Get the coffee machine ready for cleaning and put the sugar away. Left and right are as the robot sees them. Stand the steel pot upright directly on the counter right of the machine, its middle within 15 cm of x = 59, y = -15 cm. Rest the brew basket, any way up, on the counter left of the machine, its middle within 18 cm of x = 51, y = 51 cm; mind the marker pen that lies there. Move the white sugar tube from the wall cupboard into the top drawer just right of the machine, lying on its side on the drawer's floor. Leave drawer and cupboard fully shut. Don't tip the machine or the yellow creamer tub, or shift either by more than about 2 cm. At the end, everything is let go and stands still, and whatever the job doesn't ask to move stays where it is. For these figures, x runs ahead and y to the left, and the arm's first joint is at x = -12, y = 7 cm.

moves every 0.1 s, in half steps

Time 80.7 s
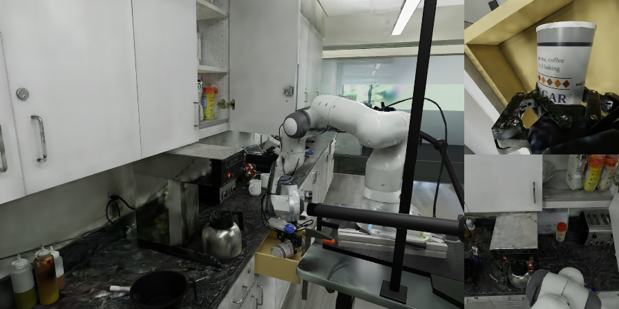C512 R574702598502600497436504576071e580535559

R469528535509494504490
R472522534509494504490
R472520532507494503490
R473520530507494503490
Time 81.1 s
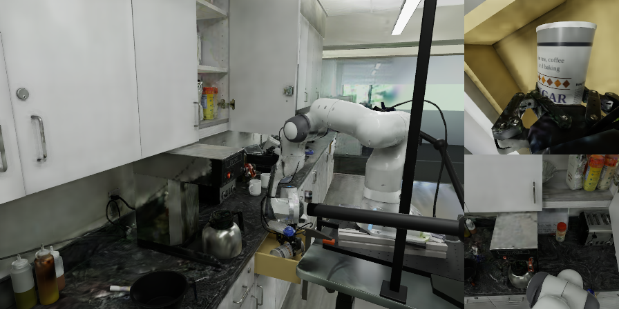C512 R574706599502600497436504577071e580539559

R473520530507494503490
R476520529507494503490
R476516529507494503490
R476514529507494503490
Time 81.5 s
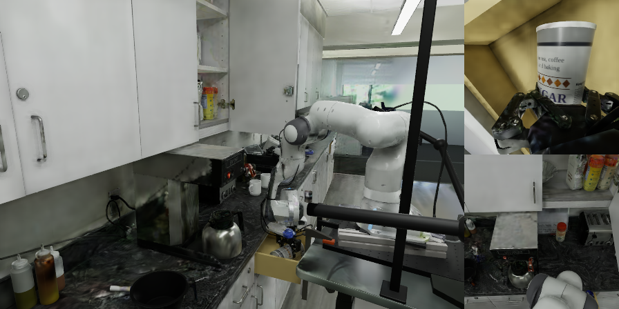C512 R574708599502600497436503577071e580542559

R476510529507494503490
R476510527507494503490
R477510525506494502490
R480510524506494502490
R480510524506492502490
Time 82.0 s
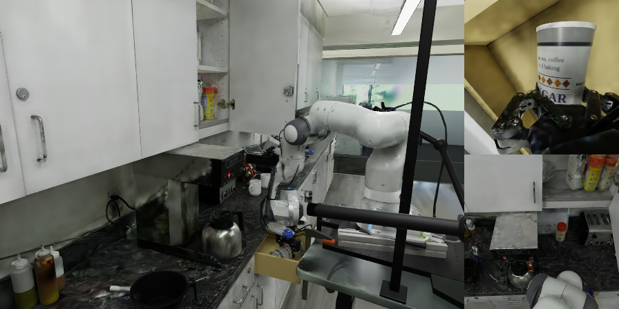C512 R573708600502600498436503577071e580542559

R480510524506492502490
R483510521506494502490
R488510515
R495510507
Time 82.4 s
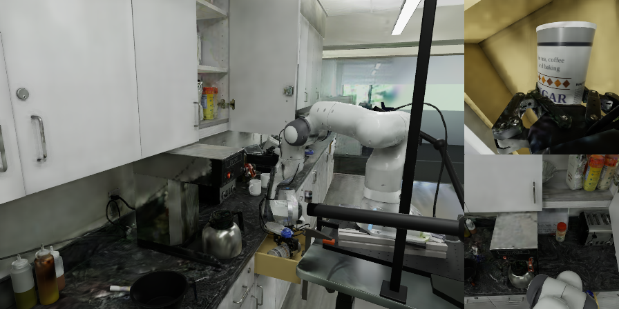C512 R571708603501600500434501575070e580543559

R499510502
R502510501
R503510499
R503510499502500501518
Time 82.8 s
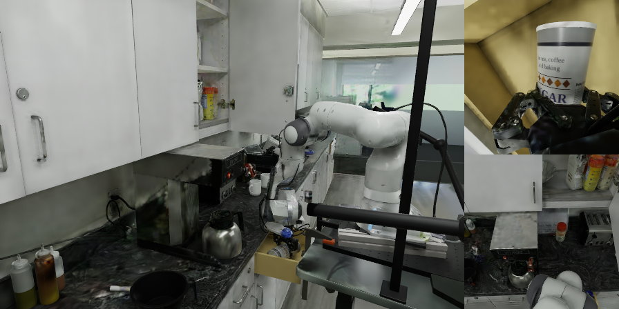C512 R570708603501600500434501575070e580543559

R503510499502500501518
R503510499502500501518
R503508497500500500512
hold
